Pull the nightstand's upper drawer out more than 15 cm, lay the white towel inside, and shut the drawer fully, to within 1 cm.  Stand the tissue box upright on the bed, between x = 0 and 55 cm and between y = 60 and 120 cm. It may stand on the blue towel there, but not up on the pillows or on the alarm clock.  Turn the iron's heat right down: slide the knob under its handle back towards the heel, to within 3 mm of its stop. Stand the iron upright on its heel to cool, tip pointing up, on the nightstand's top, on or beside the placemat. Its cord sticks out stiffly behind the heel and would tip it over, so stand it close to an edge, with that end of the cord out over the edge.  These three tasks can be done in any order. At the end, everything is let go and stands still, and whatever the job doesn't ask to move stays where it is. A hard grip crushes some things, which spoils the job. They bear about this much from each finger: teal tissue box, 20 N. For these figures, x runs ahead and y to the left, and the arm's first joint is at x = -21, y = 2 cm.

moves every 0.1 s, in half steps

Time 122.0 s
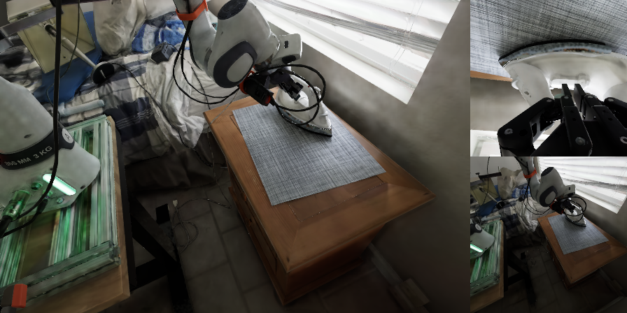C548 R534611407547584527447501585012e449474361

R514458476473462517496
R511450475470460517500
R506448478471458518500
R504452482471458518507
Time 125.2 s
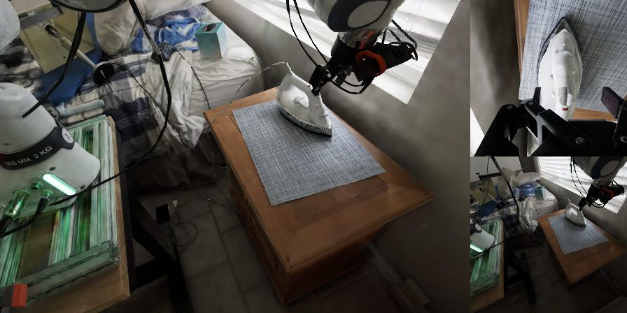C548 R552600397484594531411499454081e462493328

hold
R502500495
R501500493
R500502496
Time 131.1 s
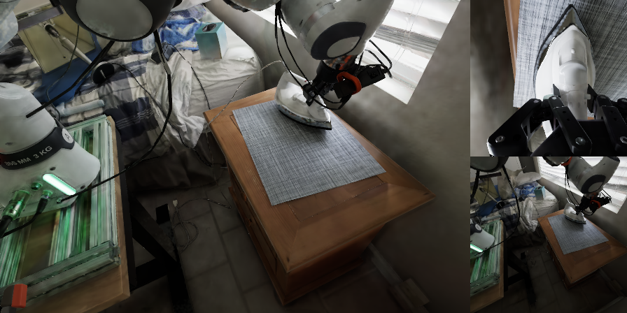C548 R548617407484593532411500455037e465502333

R459426562
R458430560494500497490
R458432560490500494490
R461430557486500492490
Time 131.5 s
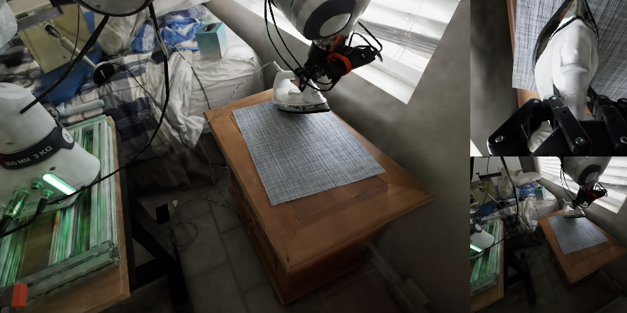C548 R543609416483593531411499454037e464496336

R466428554482500489490
R474420540479500487490
R484412525477500483490
R487406510471500482490
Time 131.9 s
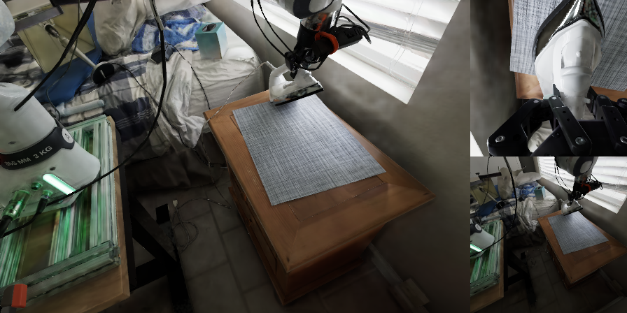C548 R538601426485596525411498454037e461489342

R487400498469500481490
R473408492464500477490
R459418493460500474490
R437438490454498471490
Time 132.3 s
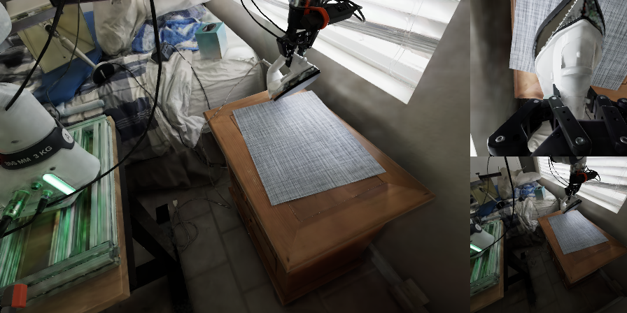C548 R533593428492599511412498453037e456480348

R420450488450498468490
R440458483462498473490
R444458481464498472490
R453456478466498473490
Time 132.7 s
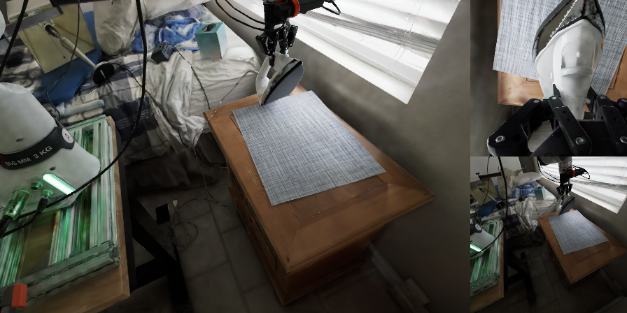C548 R522593430499600494412497452037e450473355

R459456475466498473490
R473454481474498478490
R480452484478498478490
R487452485481498479490
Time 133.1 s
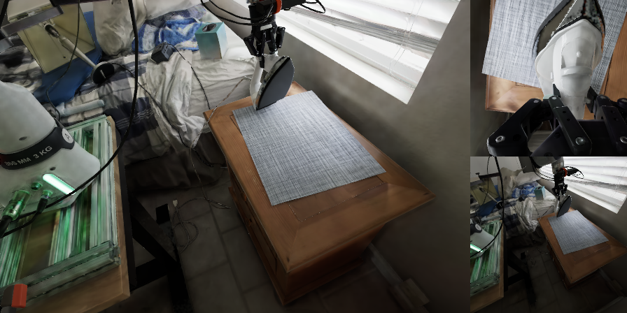C548 R514593429506598481413496451037e445469360

R488454484481498479490
R489454485482498480490
R492454486483498482490
R495454487485498481490
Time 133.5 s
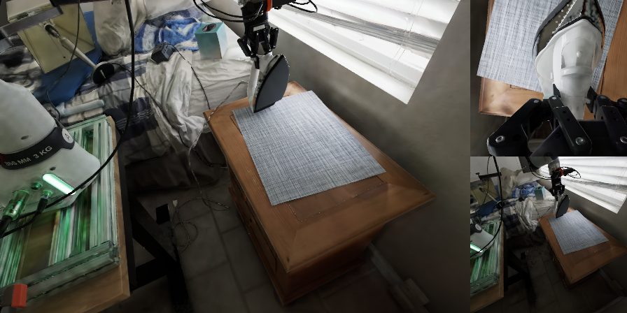C548 R510593429510596475413496451037e443468362

R496454489485498481490
R496454489485498481490
R500452488488498484490
R506452490491498484490
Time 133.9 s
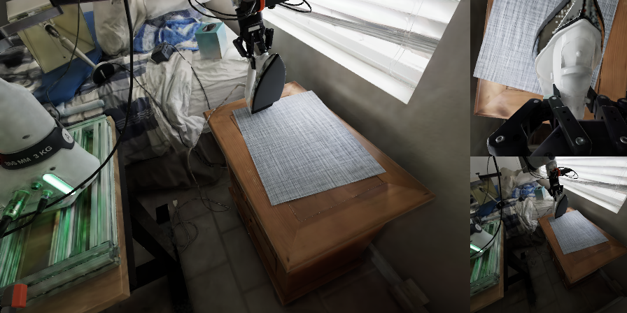C548 R507593429513595470413496451037e442467365

R512452489492498486490
R515452487495498487490
R517454486495498487490
R516454488495498487490
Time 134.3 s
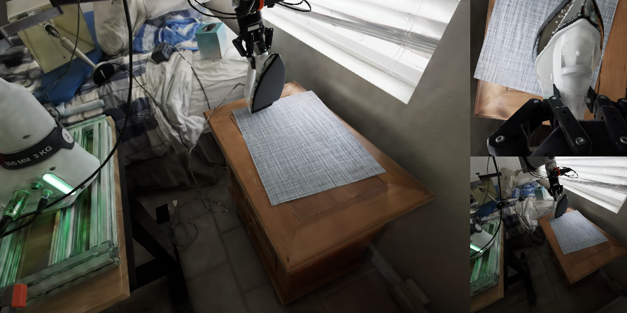C548 R508592428514594469413497450037e441466365

R513456490496500489490
R507464496498500492490
R503478498
R499494498
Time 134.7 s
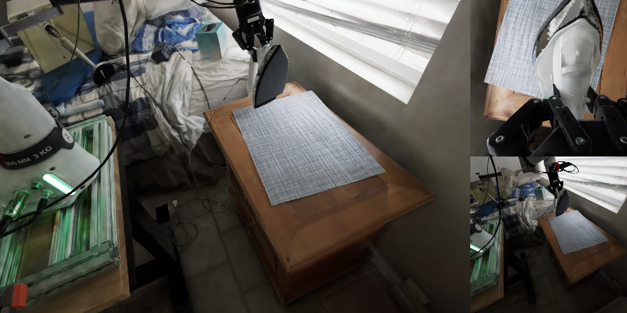C548 R509586427519593468413500450037e438463365

R499506498
R500512500
R501510502
R503508505
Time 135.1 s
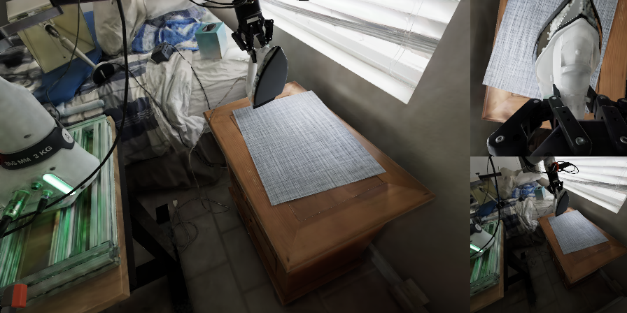C548 R509586426519592467413500450037e437463365

R504506507
R502506508
R502506508
R505506509
R505504509
R505502509
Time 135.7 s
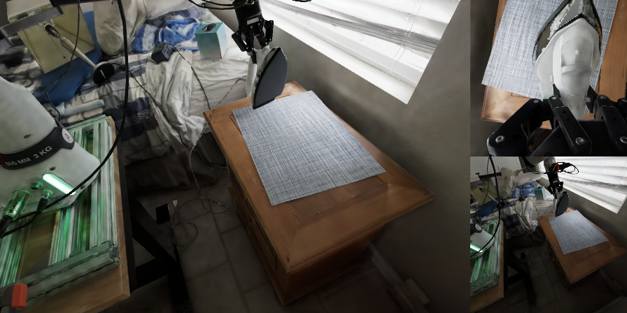C548 R509587426518593467413499451037e438463365

R504500507
R501500506
R500500504
hold
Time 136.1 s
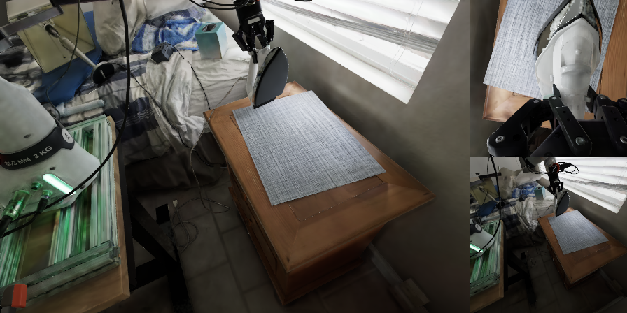C548 R509587427518593467413500451037e438463365

hold
hold
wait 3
R492506511
R486510524
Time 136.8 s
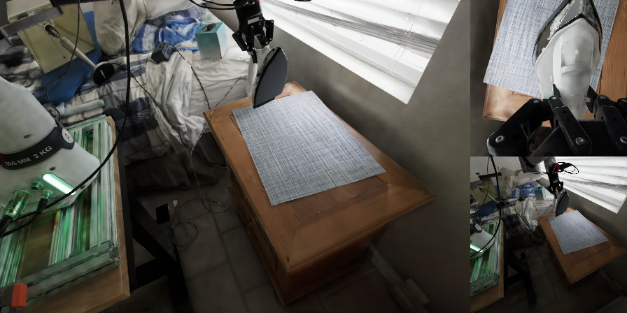C548 R509587428518593468413500450037e438464365

R480516534
R479518537
R484516529
R490518519
